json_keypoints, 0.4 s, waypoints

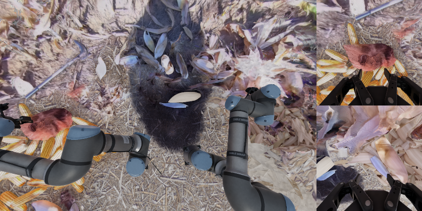R 306 -486 203, -15 1 -99, -58 -81 7, 87. L 317 860 224, 0 0 -100, 34 -94 0, 74. Camera 214 93 1144, 17 -6 -98, -8 -100 4
{"right": {"points": [323.4, -488.0, 321.8, 336.6, -442.9, 199.1, 274.6, -529.6, 207.1]}, "left": {"points": [317.3, 860.3, 343.7, 333.2, 816.3, 223.7, 300.9, 904.4, 223.7]}}

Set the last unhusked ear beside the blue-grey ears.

{"right": {"points": [409.8, -376.4, 290.2, 437.6, -349.4, 164.6, 354.7, -416.1, 177.7]}, "left": {"points": [317.3, 860.3, 343.9, 333.3, 816.1, 223.8, 300.9, 904.8, 224.0]}}
